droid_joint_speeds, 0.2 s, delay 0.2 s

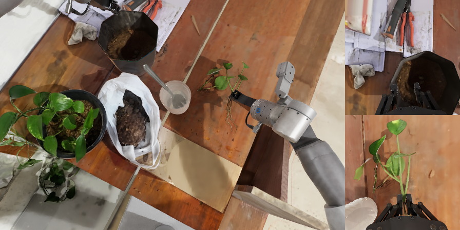R joints 51 30 -63 -80 125 31 -46, 545 -32 63, 40 44 -80, -5 -86 -50, 7. L joints -114 48 124 -67 -131 54 22, 599 377 221, 44 0 -90, 1 -100 0, 32. Camera 217 48 769, 28 10 -95, 36 -93 0

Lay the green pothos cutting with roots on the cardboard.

[-0.12, 0.29, 0.01, -0.35, 0.05, 0.16, 0.10, 0.94, 0.00, 0.00, 0.00, 0.00, 0.00, 0.00, 0.00, 0.55]
